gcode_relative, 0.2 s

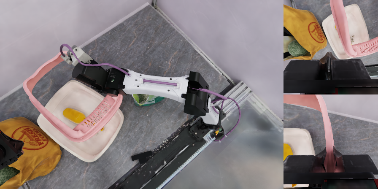R 502 -8 190, 86 2 -51, 13 -98 17, 13. L 362 296 330, 58 -5 -81, -13 -99 -3, 0. Camera 147 -2 801, 21 -16 -96, -62 -78 0

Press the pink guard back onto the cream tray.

T1 G91 G1 X-16.0 Y23.1 Z-2.0 A-0.6 B-0.8 C2.6 S0.0
T2 G91 G1 X0.1 Y-1.3 Z-10.1 A1.0 B-1.7 C2.2 S40.8
